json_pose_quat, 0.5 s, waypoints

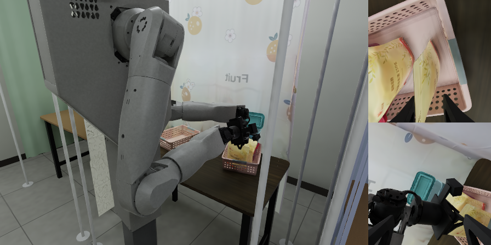R 492 -200 326, 99 8 -14, -9 -44 -89, 78. L 622 -104 159, 15 2 -99, -98 -13 -15, 30. Base. Head 0 62. Camera -375 -756 723, 62 71 -34, 76 -65 0
{"right": {"position": [0.492, -0.200, 0.326], "rotation": [0.373, -0.655, 0.376, -0.539], "gripper": 0.078}, "left": {"position": [0.622, -0.104, 0.159], "rotation": [0.055, -0.750, 0.657, -0.051], "gripper": 0.030}, "base": [0.000, 0.000, 0.000], "head": [0.000, 1.079]}

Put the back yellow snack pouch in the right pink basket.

{"right": {"rotation": [0.373, -0.656, 0.376, -0.538]}, "left": {"position": [0.608, -0.110, 0.195], "rotation": [0.045, -0.750, 0.659, -0.045], "gripper": 0.042}, "head": [0.000, 1.078]}
